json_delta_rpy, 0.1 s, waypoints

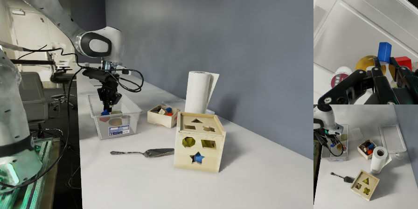R 334 95 89, -12 3 -99, -54 83 9, 20. Camera 217 -640 351, 43 85 -31, 90 -44 4

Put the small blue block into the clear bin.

{"arm": {"position": {"x": -4.3, "y": -0.7, "z": -25.6}, "rotation": {"roll": 0.0, "pitch": -1.6, "yaw": -1.1}, "grip": 0.01}}
